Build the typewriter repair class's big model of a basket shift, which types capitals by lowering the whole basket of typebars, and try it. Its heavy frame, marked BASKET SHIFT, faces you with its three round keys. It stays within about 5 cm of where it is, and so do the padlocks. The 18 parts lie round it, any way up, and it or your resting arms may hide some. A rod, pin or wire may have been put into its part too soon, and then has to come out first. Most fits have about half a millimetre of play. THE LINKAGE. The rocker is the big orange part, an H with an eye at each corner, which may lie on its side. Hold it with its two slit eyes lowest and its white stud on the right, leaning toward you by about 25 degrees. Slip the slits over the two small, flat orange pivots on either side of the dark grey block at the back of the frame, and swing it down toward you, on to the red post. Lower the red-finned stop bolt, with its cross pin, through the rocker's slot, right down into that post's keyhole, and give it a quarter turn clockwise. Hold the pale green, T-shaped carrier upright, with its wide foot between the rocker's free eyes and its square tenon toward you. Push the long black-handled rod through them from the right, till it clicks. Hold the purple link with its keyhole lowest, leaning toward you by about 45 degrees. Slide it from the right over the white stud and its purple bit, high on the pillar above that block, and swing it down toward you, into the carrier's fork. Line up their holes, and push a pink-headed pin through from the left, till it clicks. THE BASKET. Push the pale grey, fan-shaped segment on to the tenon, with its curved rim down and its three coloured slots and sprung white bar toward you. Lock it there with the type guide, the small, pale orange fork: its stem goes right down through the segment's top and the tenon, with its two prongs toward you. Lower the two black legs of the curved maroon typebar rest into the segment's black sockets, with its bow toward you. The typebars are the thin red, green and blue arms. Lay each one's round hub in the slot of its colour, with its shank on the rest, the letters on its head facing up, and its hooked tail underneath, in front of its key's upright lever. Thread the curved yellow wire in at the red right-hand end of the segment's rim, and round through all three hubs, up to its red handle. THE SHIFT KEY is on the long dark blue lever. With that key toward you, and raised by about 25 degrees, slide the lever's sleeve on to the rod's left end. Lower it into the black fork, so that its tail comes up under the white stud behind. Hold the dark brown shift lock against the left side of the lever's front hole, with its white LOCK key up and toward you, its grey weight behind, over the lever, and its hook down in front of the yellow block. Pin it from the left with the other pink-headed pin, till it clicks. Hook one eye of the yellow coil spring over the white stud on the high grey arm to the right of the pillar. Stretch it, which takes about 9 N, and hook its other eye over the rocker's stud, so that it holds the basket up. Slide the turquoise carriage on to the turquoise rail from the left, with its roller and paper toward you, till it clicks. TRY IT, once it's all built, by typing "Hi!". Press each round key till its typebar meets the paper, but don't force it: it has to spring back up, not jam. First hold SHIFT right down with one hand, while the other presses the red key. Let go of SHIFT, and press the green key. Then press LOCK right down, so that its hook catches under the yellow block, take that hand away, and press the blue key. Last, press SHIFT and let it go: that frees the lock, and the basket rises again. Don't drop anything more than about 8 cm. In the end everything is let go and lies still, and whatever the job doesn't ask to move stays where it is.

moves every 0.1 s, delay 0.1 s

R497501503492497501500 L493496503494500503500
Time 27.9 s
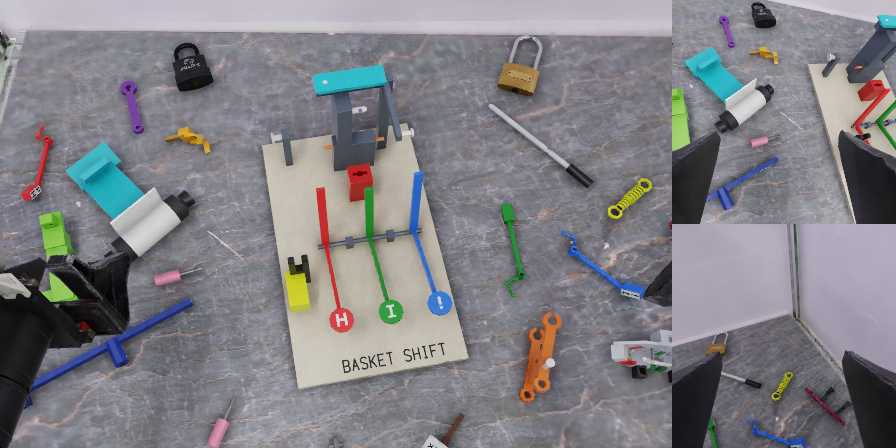C565 R589639306537478590593507463088 L433650310508525597597477498088

R495502506485494502500 L485492506487501507500
R492502508479491503500 L480486509482502510500
R488502510476488504500 L481482509481505512500
R483508510474485504500 L486486505480508512500
R481512510472484505500 L486489501479509512500
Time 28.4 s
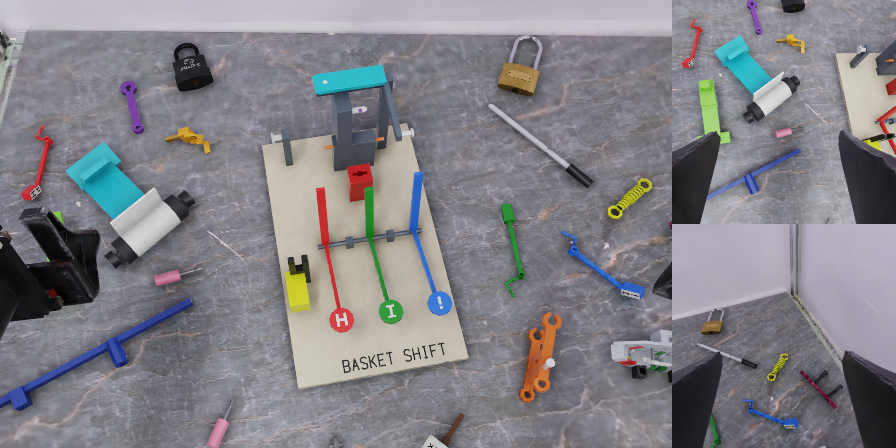C565 R589638309534498594594502466088 L424645315501544590599486506088

R481513508473484505500 L485489500479508512500
R482511506475485505500 L486491499481507511500
R483509503480487504500 L490494497484507509500
R483506502480487504500 L494497493490506506500
R484503502480487504500 L498498492494504503500
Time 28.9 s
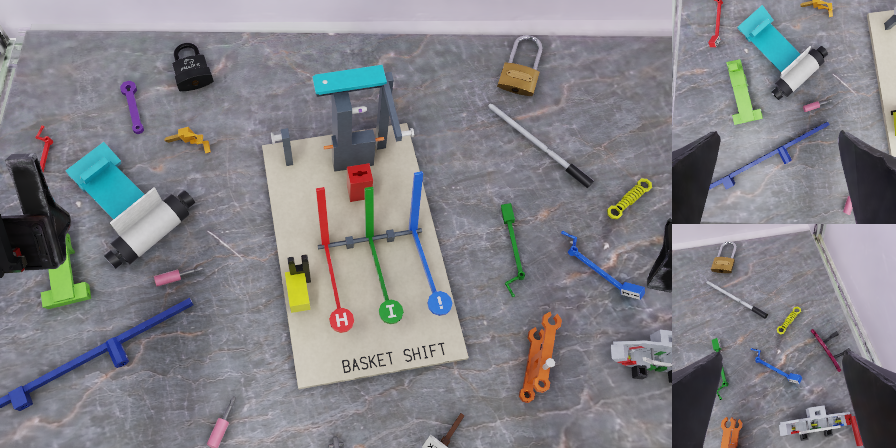C565 R585642312520529594598498479088 L418644318499564577600498503088

R486500502479487504500 L501495492499504502500
R487502503479488503500 L502491495501503501500
R487504500482489502500 L502490497503503501500
R487503498482489502500 L502489498503503500500
R487501497482489503500 L502490499503502500500
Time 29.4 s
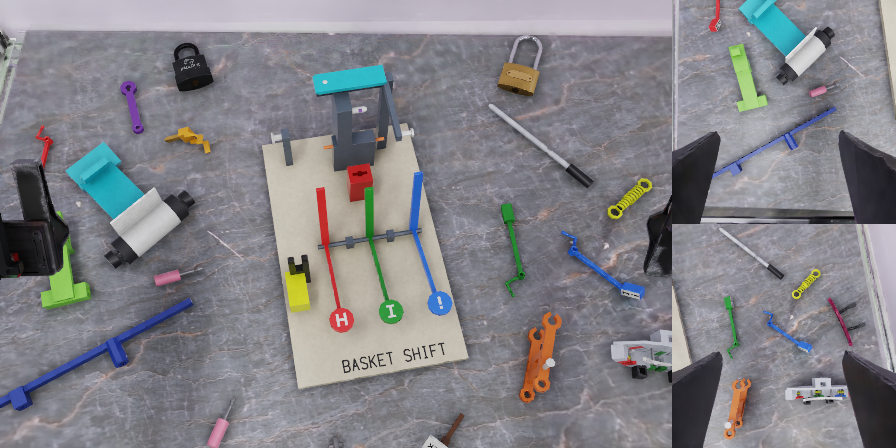C565 R582643316510553584599498490088 L418644316499567575600500501088

R489498498485489502500 L501493500
R491497497491492502500 L500497500
R494500494495494501500
R495496493499496501500
R497492496501497500500
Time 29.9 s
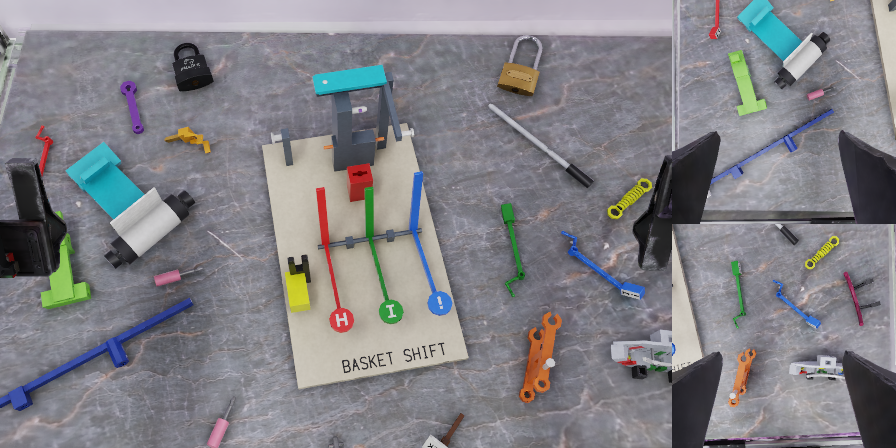C565 R580645316503566575600500497088 L419642316501565576600500500088

R497490498502497500500
R498489498503497500500
R498490499503498500500
R499494499
R499497499
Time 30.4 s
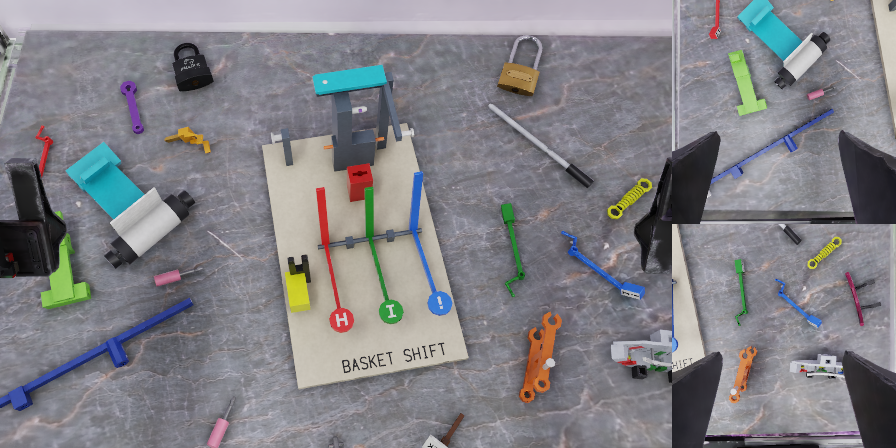C565 R580643315501565576600500499088 L419642316500565576600500500088

hold
hold
hold
hold
R494512495500502500487
R488525490499505501487
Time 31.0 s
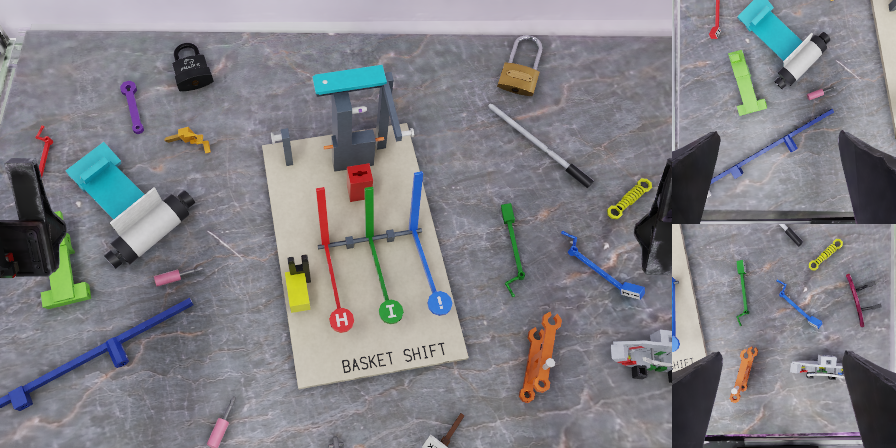C565 R579643315501564577600500499085 L419642316500565576600500500088

R485535487498507501491
R484541487498510501487
R488541491499513501487
R490540493499514501491
R491540493500515501486
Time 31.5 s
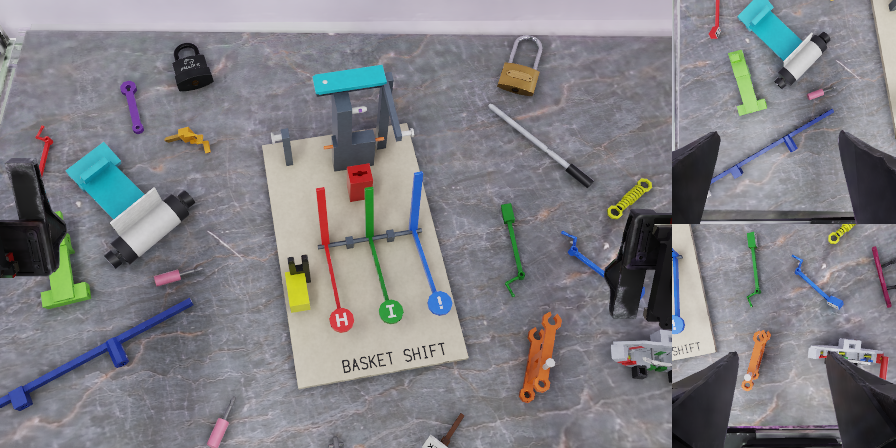C565 R570657307501568574600501498064 L419643316500565576600500500088

R491539494500516501487
R491539494500516501491
R491539493500517501493
R492539492501517500493
R493538492501517500495
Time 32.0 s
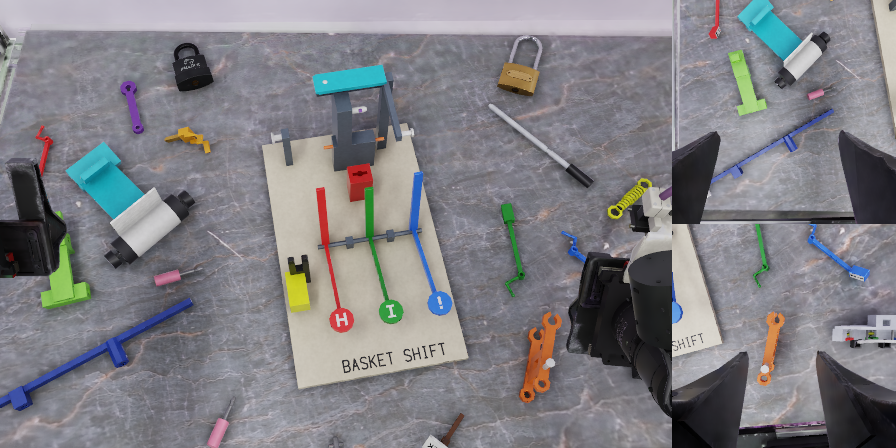C565 R563671302506570571599502490045 L419643316500565576600500500088

R498528496502515500500
R500523498503515500500
R501520499503513499500
R499523497501511498500
R500523497500510498500
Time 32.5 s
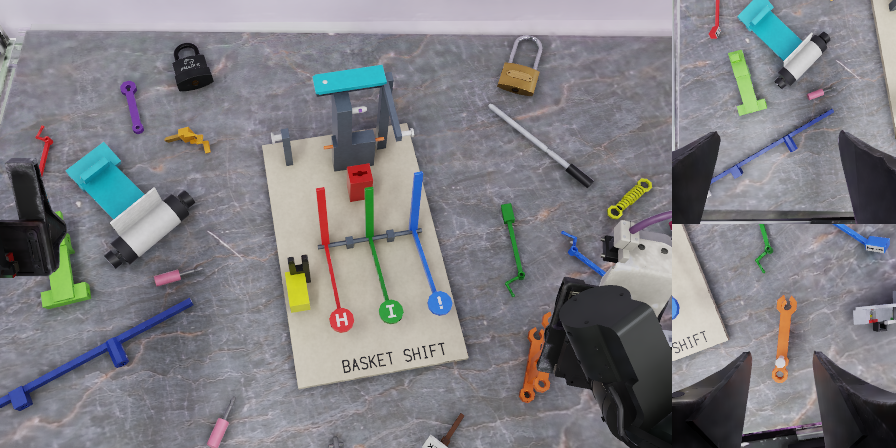C565 R560679298511570570598503482045 L419643316500565576600500500088

R502520498501510498500
R503518499501508497500
R503516499502508497500
R504515499501507497500
R504516498501507496500
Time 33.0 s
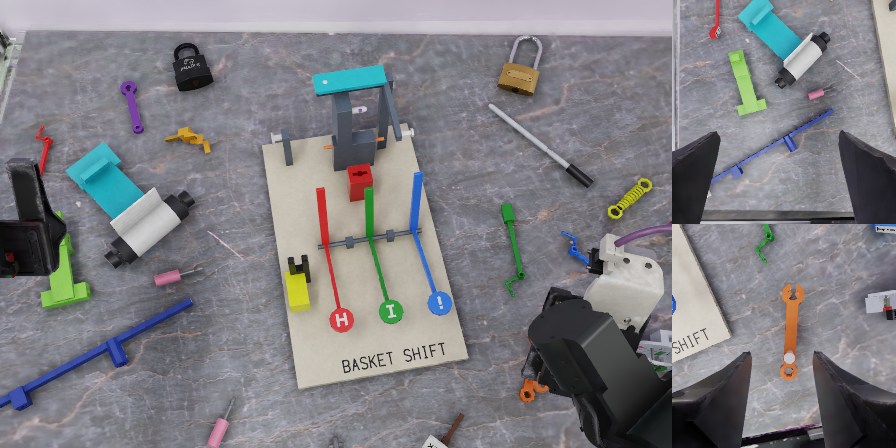C565 R558683297513571569597504477045 L419643316500565576600500500088

R505515499501506496500
R505513499501506496500
R507511500501505496500
R508509501502505496500
R508509501501504495500
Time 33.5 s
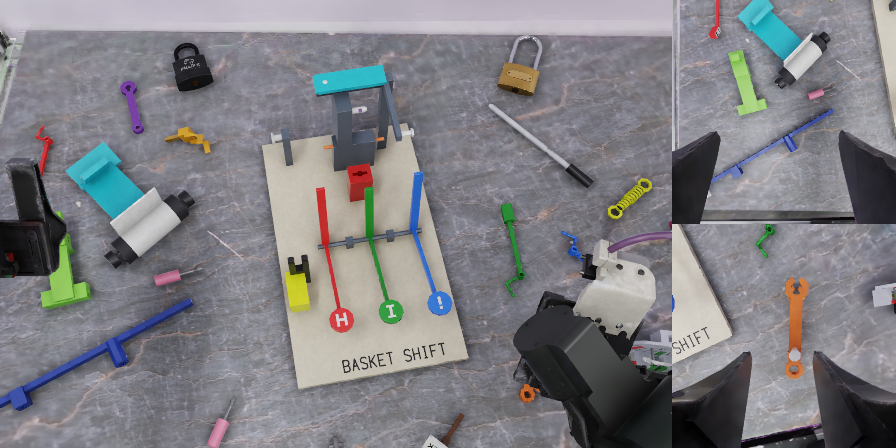C565 R557684297514571569597505475045 L419643316500565576600500500088

R508508501501504495500
R508508500501504495500
R507507500501503496500
R505504500501502497500
R503501501
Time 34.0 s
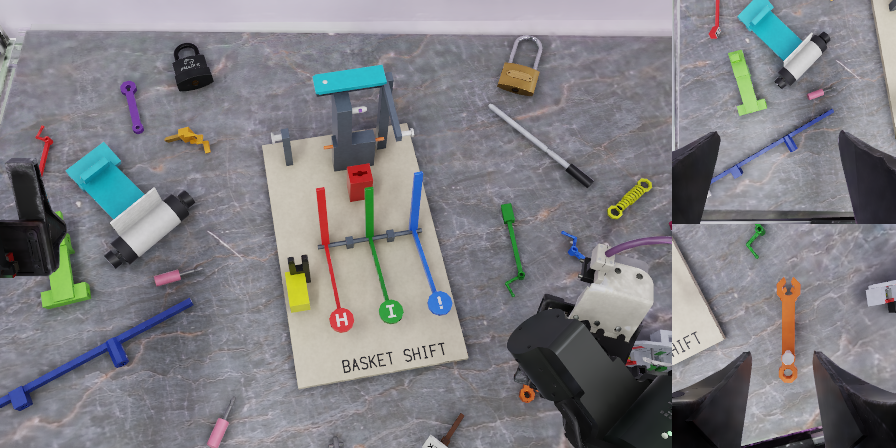C565 R559687296519571568596501472045 L419643316500565576600500500088

hold
hold
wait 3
R500503501
R501506502
R502507503
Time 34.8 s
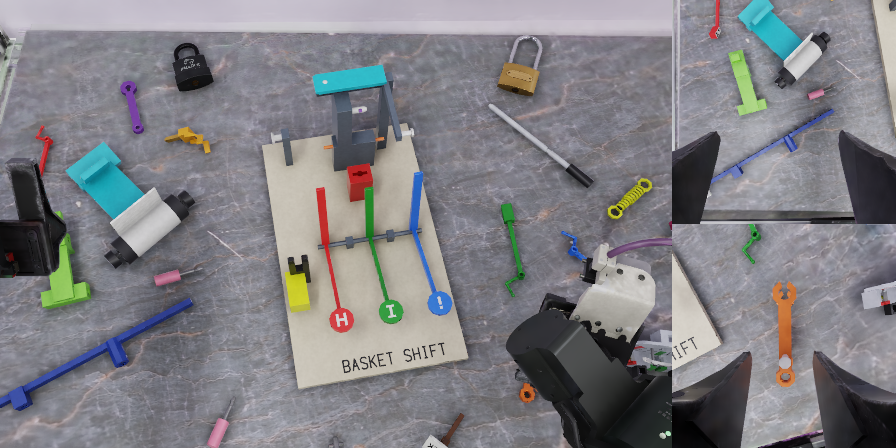C565 R559687297520569569596501471045 L419643316500565576600500500088

R502508504
R502507505
R501507504
R500507504
R499508504
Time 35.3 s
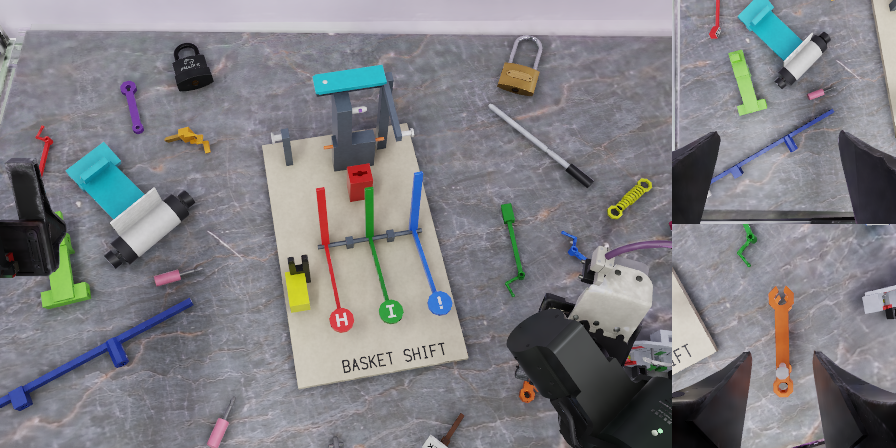C565 R560690298521569570596501470045 L419643316500565576600500500088

R499508504498498501500
R499508504498498501500
R499508504498497501500
R498508504498497501500
R498508504498497501500
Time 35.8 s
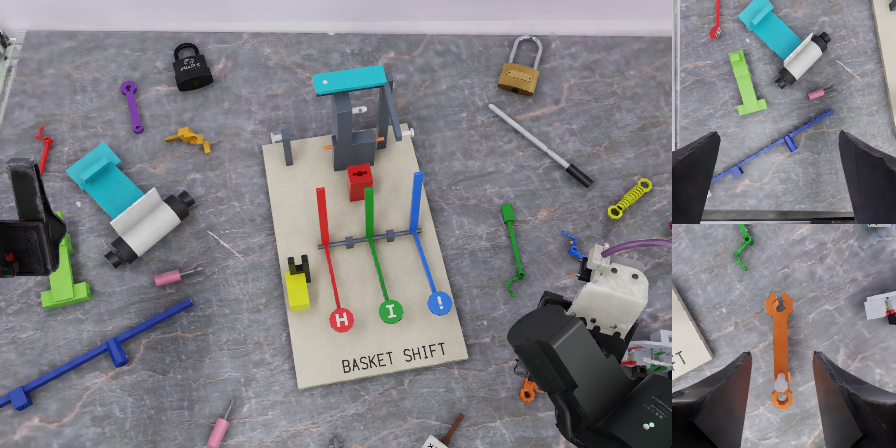C565 R561693300522569569595500470045 L419643316500565576600500500088

R498508505498497502500
R498507504498498502500
R499507505498498502500
R498507506498497502500
R498505505499497502500
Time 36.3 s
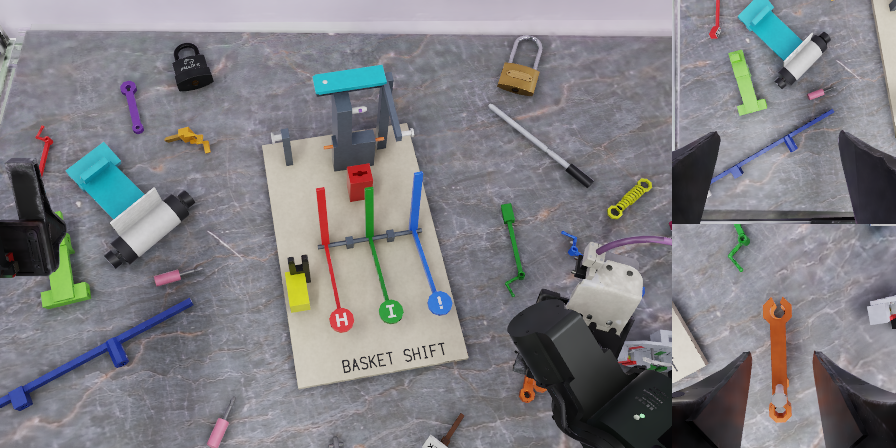C565 R561696301522570568595499470045 L419643316500565576600500500088

R498506505499497502500
R497505506499497502500
R498505505499497502500
R498505506499497501500
R498506506499497502500
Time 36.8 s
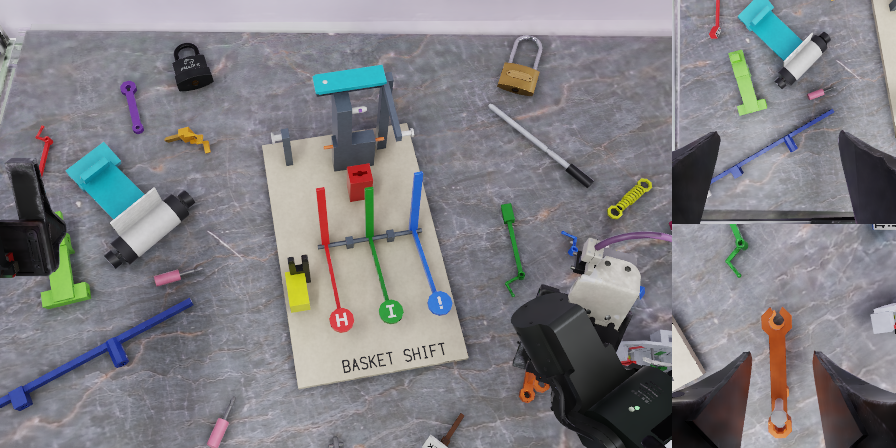C565 R562698303522570568595499470045 L419643316500565576600500500088

R498504505499497502500
R498503504499497502500
R496501502499497502500
R496500502499497502500
R497501501
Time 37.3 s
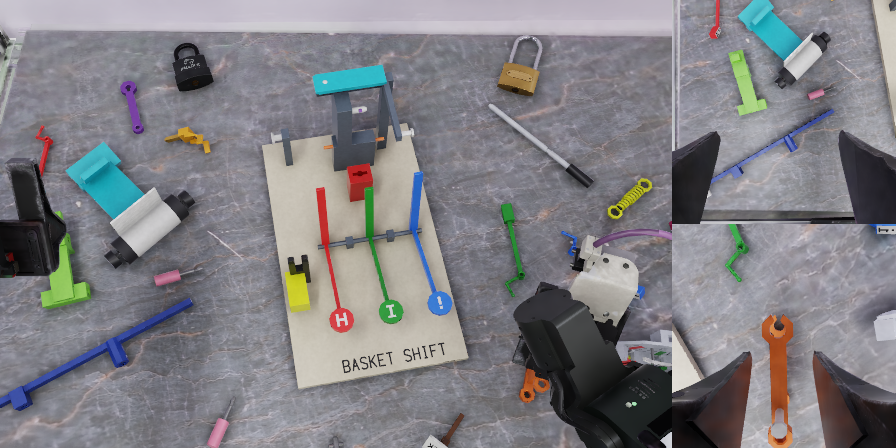C565 R562699304522570568596499470045 L419643316500565576600500500088

R497501500
R498500500
hold
hold
hold
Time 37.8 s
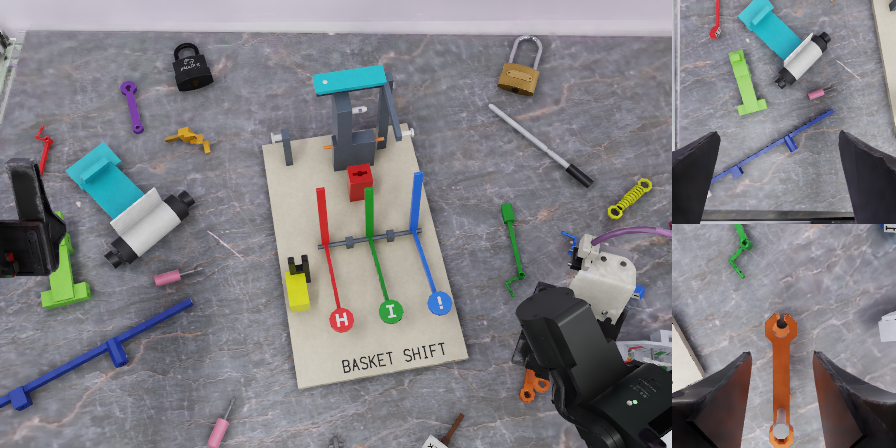C565 R562699304519571567596500473045 L419643316500565576600500500088

R499499501501500500460
R498498501501500500460
R499489501501500500470
R499480500501500500490
R500471500501500500490
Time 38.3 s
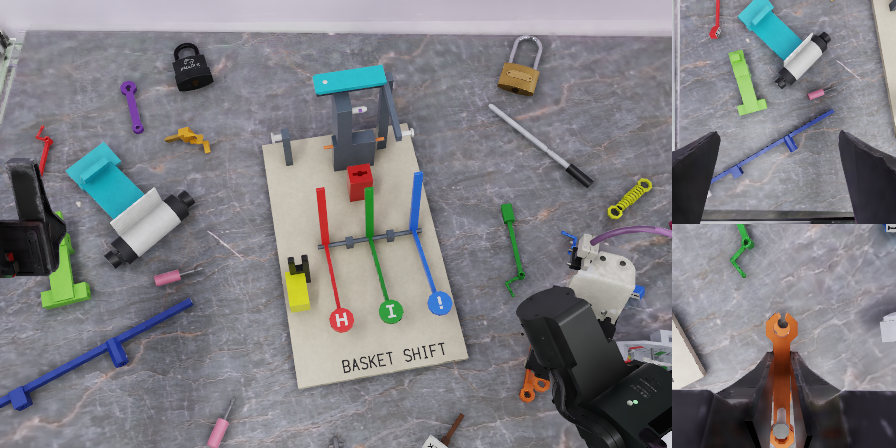C565 R561699304519572567596500473011 L419643316500565576600500500088

R499465501502500500490
R499473500
R501486498
R503495496498501498490
R502496497
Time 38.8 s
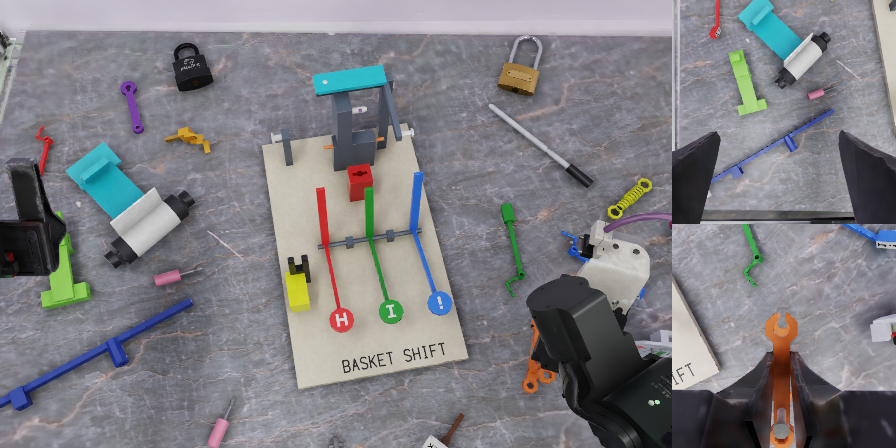C565 R561691305518570569596501473011 L419643316500565576600500500088

R501495499
R501494500
R500494501
R500495501
R500498500
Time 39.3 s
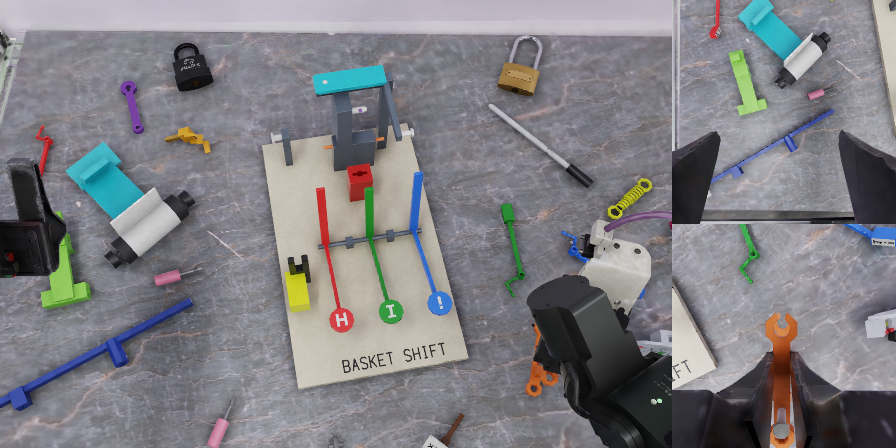C565 R561690304519571568596501473011 L419643316500565576600500500088

hold
hold
hold
hold
hold
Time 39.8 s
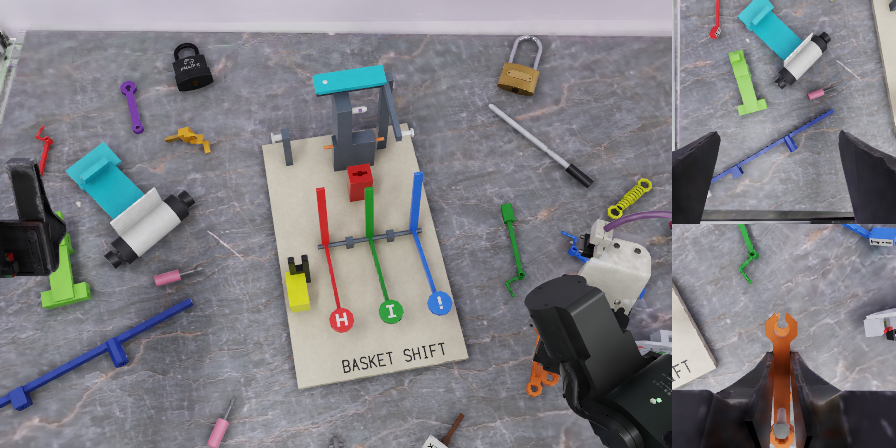C565 R561690304520571568596500472011 L419643316500565576600500500088

hold
R505494508498501505490 L511508507499501500486
R511489516496502510490 L521516515497502501486
R515484522494502514490 L530523522496502501490
R508489517495498512490 L525521519497501500500
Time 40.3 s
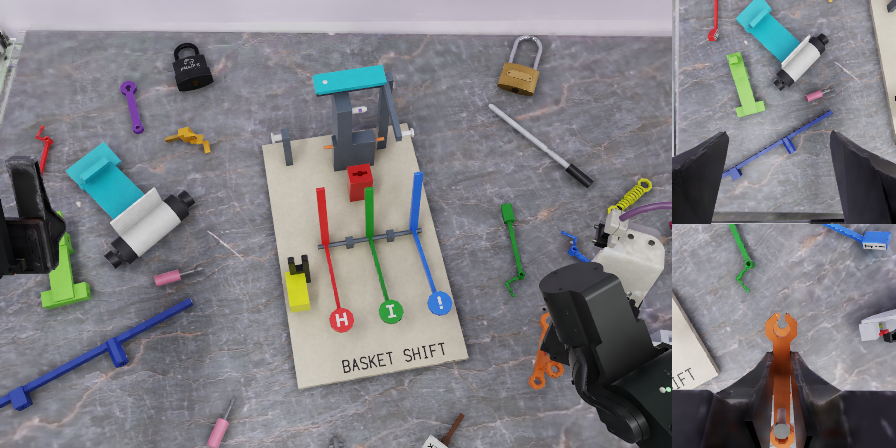C565 R566687308521573565593505464011 L423643318502565576600501496074

R498493515494494513490 L522527520496499500486
R493496514494492515490 L522526521497498501486
R496492520493494518490 L529526523497499501490
R497493515496495514490 L524520518
R493493515496494515490 L522522519498499500500
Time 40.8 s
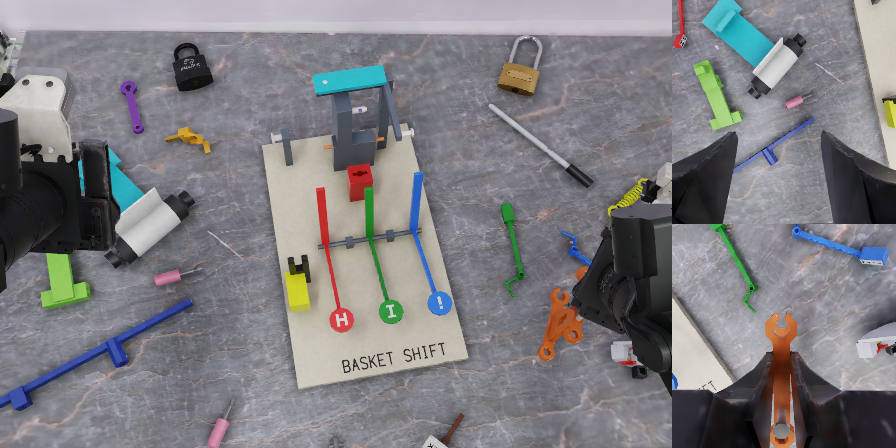C565 R570683316512579560590517460011 L434652327504570571600501493061

R491495514495494516490 L522523519498499500500
R492493520494496519490 L530526522497500501500
R494494515496496515490 L525524517
R491495513496496516490 L525523517497500501500
R490495513496496517490 L524519519499499500500
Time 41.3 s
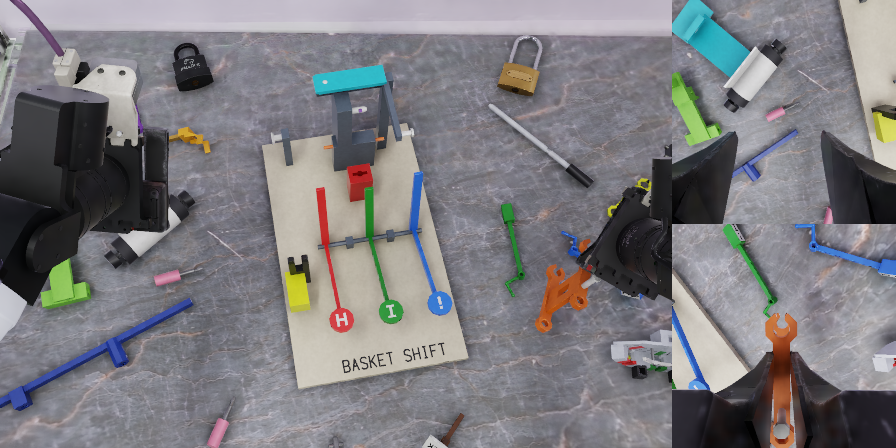C565 R570682322500584555587527458011 L442661334504574567600502492061

R492494519495498519490 L531521523499500500500
R493495515497498516490 L526516518
R489496513496498517490 L526513520500500500500
R487495513496498519490 L527510521501500500500
R488494519495500521490 L533512526501501500500
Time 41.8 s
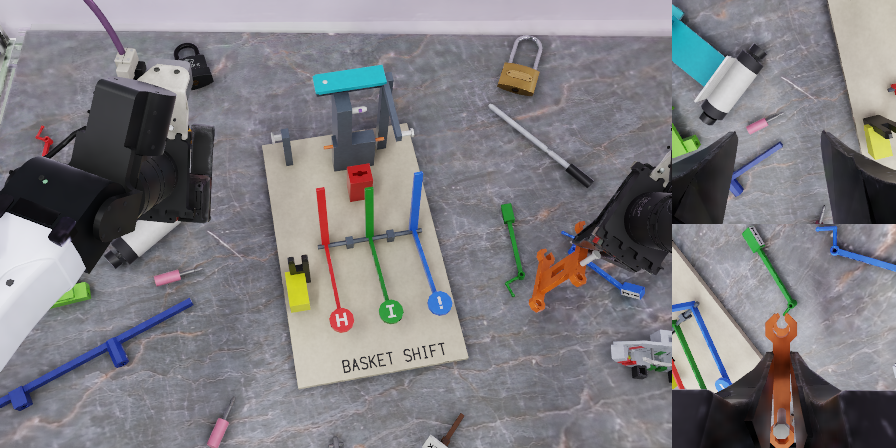C565 R569681329489586550581537455011 L451669340504577564600503491061

R489495514497500518490 L527512519
R487496512496500519490 L526515517499501500500
R485495512496500520490 L527514518499501500500
R485495519495500522490 L534515524499501500500
R488496514496500518490 L528514518
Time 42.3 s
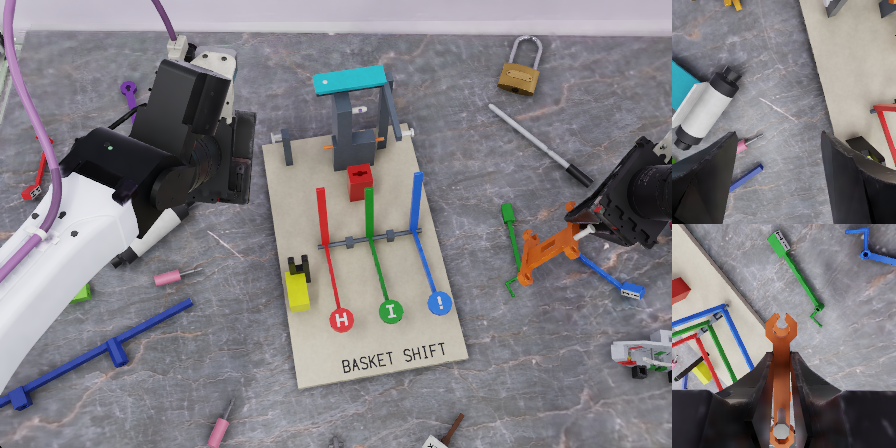C565 R568681337477586546573546450011 L462676349505579561599503488061

R485497513496500519490 L527517516498501500500
R483496514495500521490 L527516516499501500500
R482495519495501523490 L531514520499502500500
R478498525493502527490 L525513513
R473501526492502530490 L515509504
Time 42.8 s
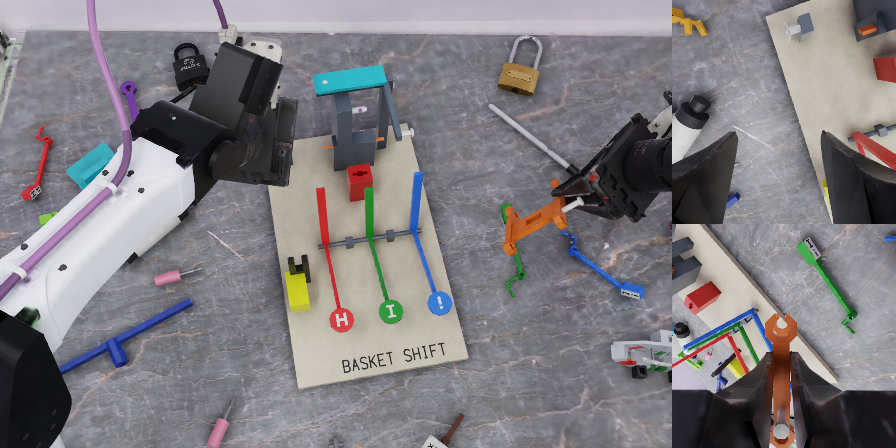C565 R565684345464584541563554444011 L472683357506581558599503485061

R468501529491503532490 L506501498
R466501531491503533490 L504496498
R463501532492503534490 L503496498
R462500534494504534490 L504496498
R466495524497502528490 L503496498
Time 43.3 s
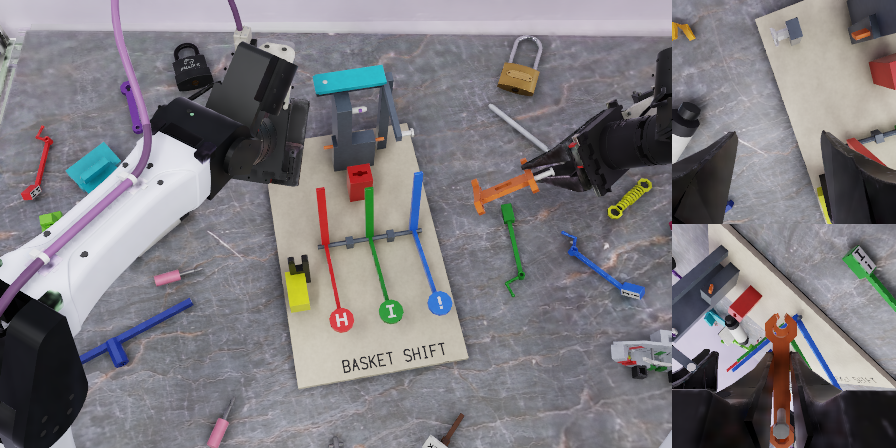C565 R557691357444576533540560431011 L472685357506582558599504485061

R464494523497501527490 L503496498
R464493525498501527490 L501497499
R469492524499501525490 L499498499
R466498520498500523490 L498498499
R465499516498500522490 L498498499
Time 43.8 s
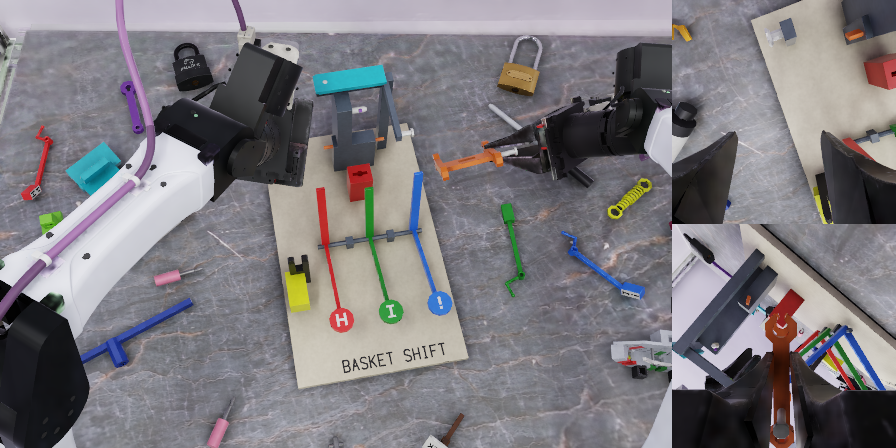C565 R546696366431565532523562425011 L474684357506581558599504485061

R460493510500499519490 L499499499
R457488503502498515490 L499499499
R456485495503497512490 L499499499
R457487490502497511490 L499499499
R460485489503498509490 L499499499
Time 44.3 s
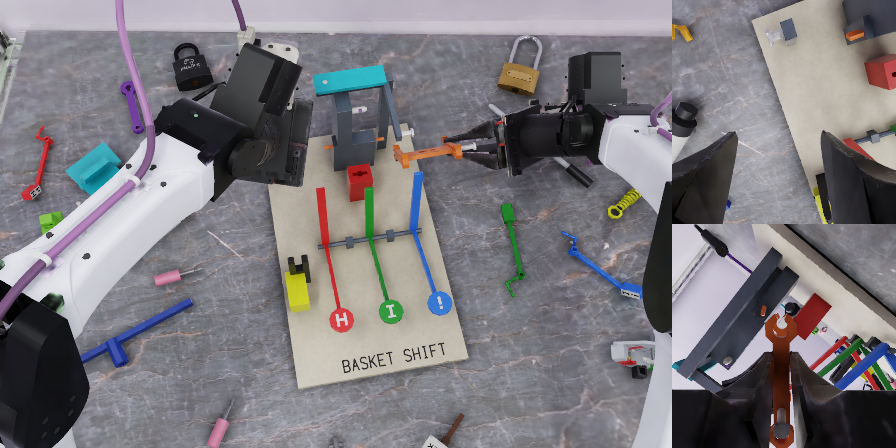C565 R532700368426559532516562423011 L473684357506581558599504485061

R463481491504498508490 L499499499
R467478493506499507490
R470475494506498506490
R467475490506496506490
R463475487505494506490
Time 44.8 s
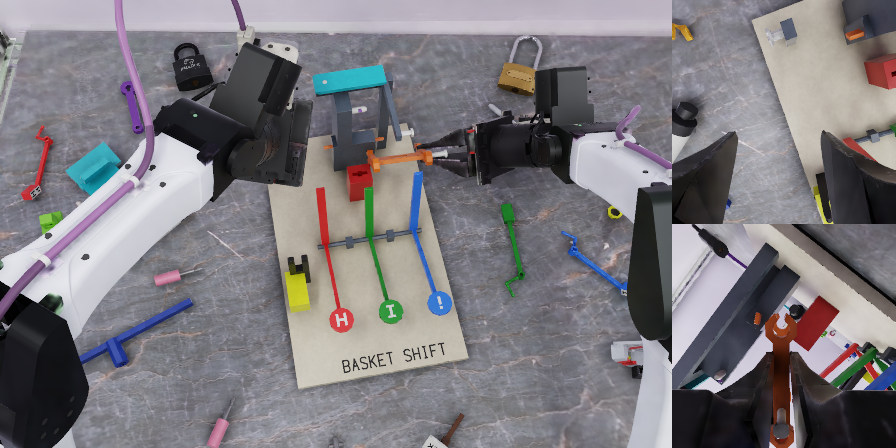C565 R522701368425557533513562423011 L473684356506581558599504485061

R472478488505496506490
R485480491504497505490
R490481491503498505490
R492480493504498505490
R492481494503497505490
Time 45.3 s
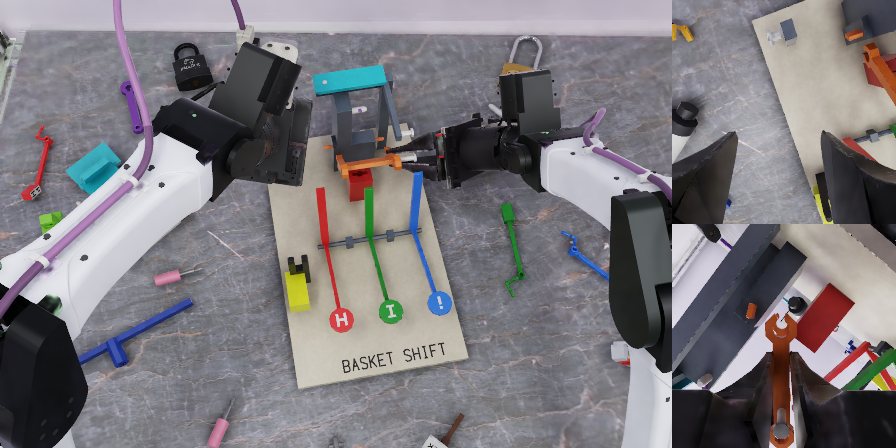C565 R515700366424557533513563423011 L473683356506581558599504485061

R491482495502497504490
R493482497503497504490
R494482500503497504490
R495481500503497504490
R496482500503497504490
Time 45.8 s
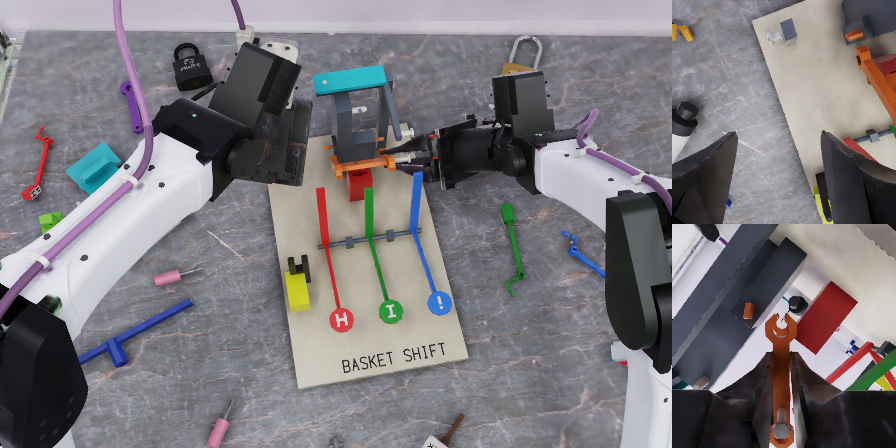C565 R513699367424556533513563423011 L473683356506581558599504485061

R497485497502497504490
R497487496502497504490
R497487496502497504490
R497487496502497504490
R497488496502497504490
R497488496502497504490
R498489496502497503490
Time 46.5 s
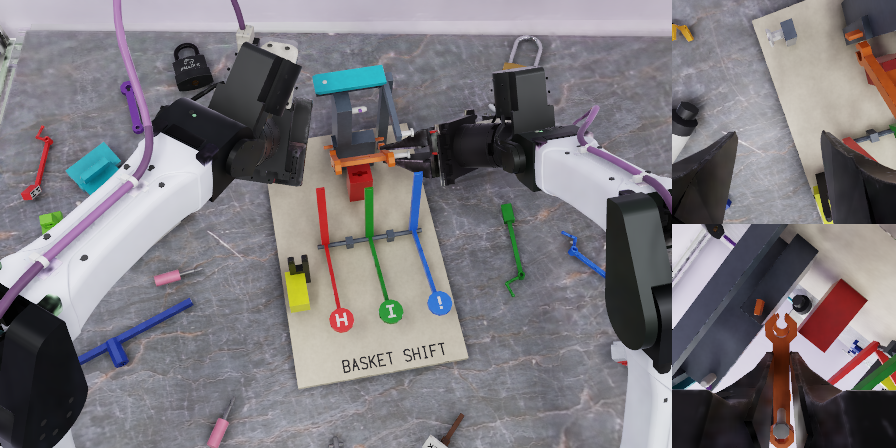C565 R513699367423555533513563424011 L473683356506581558599504485061

R498490497502498502490
R499491498
R500493499
R500497500
hold
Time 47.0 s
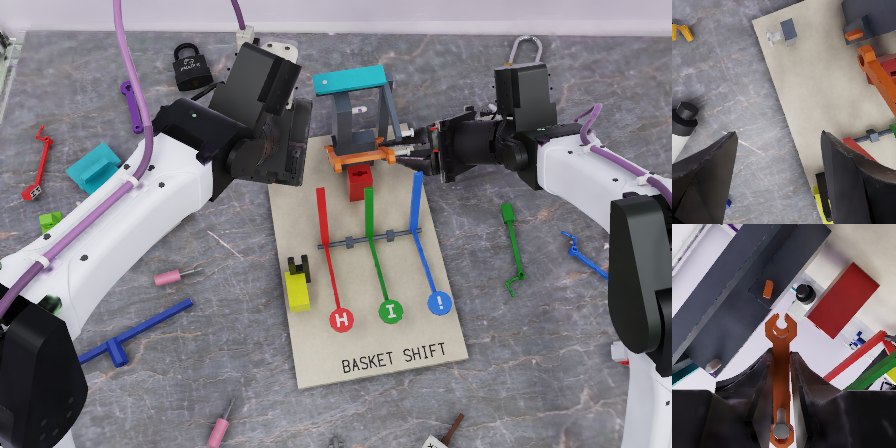C565 R512695366421553532513565425011 L473683356506581558599504485061

R501504499
R501505499
R501505499
R501504499
R501504500
R501504500
R501504500
R501504500
R501504500
R501503500
R501503500
R502504502
R504504503
R504504504
R503504505
R501504504
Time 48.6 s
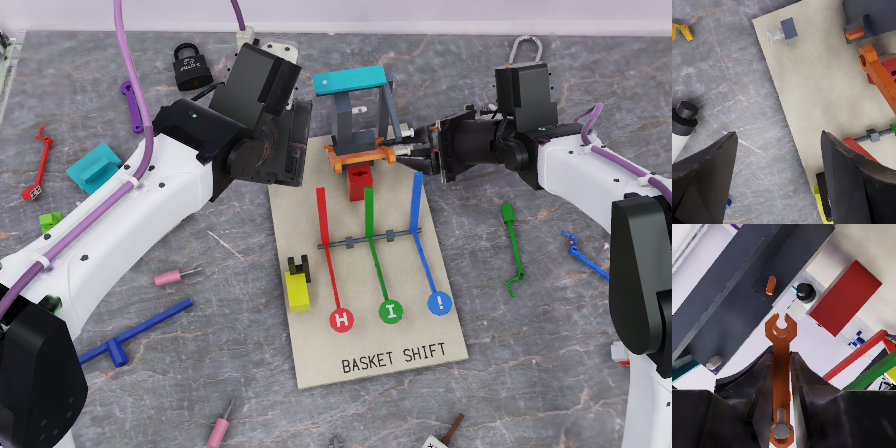C565 R512695366421553532513566426011 L473684356506581558599504485061

R501504504
R501504504
R501504504
R501504504
R501504504
R501504503
R501503501
hold
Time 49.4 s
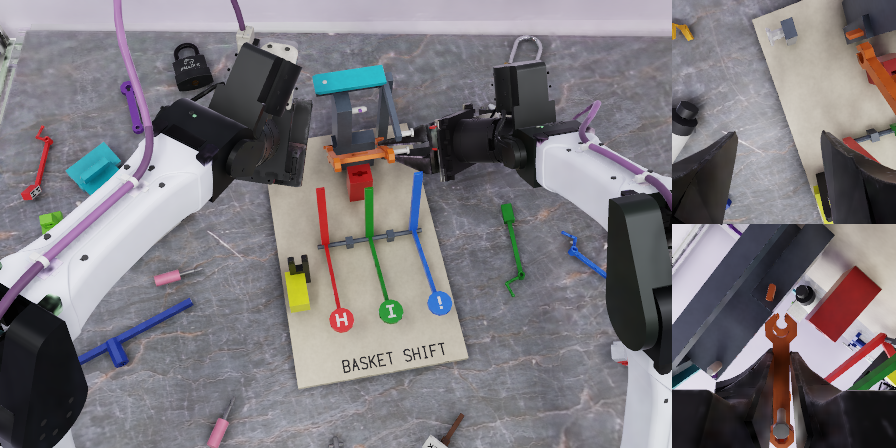C565 R512696367421553531514565425011 L473684356506581558599504485061

hold
hold
R501498501
R501498501
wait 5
R501498500
R501499500
R501498501
R500498500
hold
